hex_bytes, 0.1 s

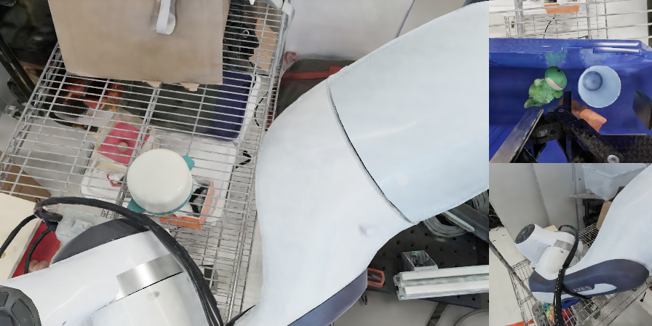R -175 678 113, 4 97 25, 97 2 -24, 68. Camera 772, 0 89 45, 100 0 0

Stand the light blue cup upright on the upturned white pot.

8008008008008008003AF
